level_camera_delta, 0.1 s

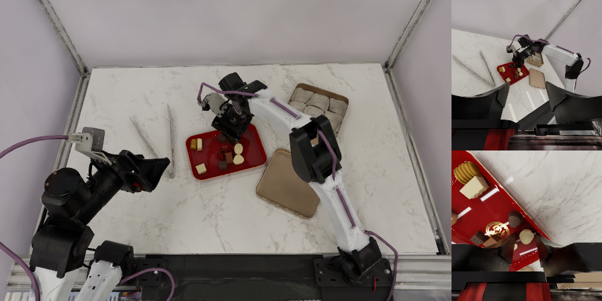R 3 934 599, -34 93 15, 44 1 90, 47. L -185 643 354, 51 13 85, 77 -50 -39, 87. Camera 955, -2 86 50, 100 3 0

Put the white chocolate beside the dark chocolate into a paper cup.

R500500501500500500470 L500500500500500500500
